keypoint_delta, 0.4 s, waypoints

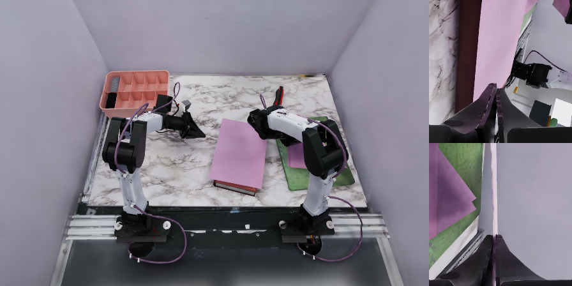R 360 804 484, 86 41 30, 38 -91 15, 3. L -39 842 523, 91 41 10, 40 -91 8, 0. Camera 946, 1 87 49, 100 -1 0

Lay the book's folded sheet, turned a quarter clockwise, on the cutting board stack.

R501527503499501500496510499
